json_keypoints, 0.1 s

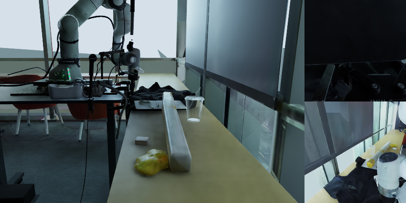R 354 290 7, -9 0 -100, -1 100 0, 89. Camera 512 -1566 365, 0 98 -22, 100 0 0
{"arm": {"points": [364.3, 290.3, 126.4, 354.0, 236.1, 6.8, 353.2, 344.6, 6.9]}}

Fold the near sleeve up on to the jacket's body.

{"arm": {"points": [364.3, 290.4, 126.3, 354.0, 237.9, 6.8, 353.3, 342.9, 6.8]}}
